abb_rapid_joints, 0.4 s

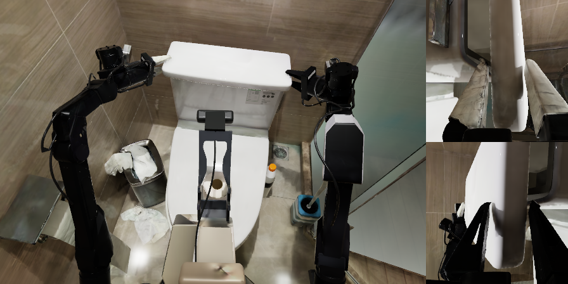R joints -21 67 -80 -33 60 87, 505 -238 279, 68 69 -25, -4 -31 -95, 36. L joints -19 80 -109 4 -32 -54, 548 165 290, 65 -74 -16, -5 -26 96, 34. Camera -140 6 864, 55 0 -83, 2 -100 1
T_ROB_R: MoveAbsJ [-21.1,66.8,-79.6,-33.4,59.7,86.9], vmax, fine, tool0;
T_ROB_R: g_MoveTo 35.7;
T_ROB_L: MoveAbsJ [-19.3,79.6,-109.4,4.1,-31.6,-54.0], vmax, fine, tool0;
T_ROB_L: g_MoveTo 33.6;

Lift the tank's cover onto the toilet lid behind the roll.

T_ROB_R: MoveAbsJ [-18.9,63.6,-73.6,-47.5,58.7,87.2], vmax, fine, tool0;
T_ROB_R: g_MoveTo 0.0;
T_ROB_L: MoveAbsJ [-15.8,73.5,-100.5,-8.7,-39.2,-53.6], vmax, fine, tool0;
T_ROB_L: g_MoveTo 0.0;
